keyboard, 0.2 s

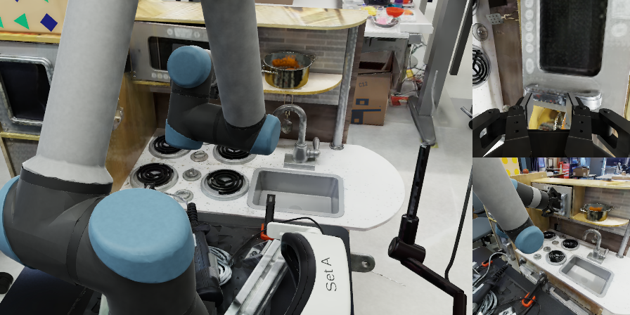R -32 457 1045, 20 42 89, 9 -91 41, 39. Camera 786, 0 56 83, 100 0 0

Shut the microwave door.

> d2 w4 q1
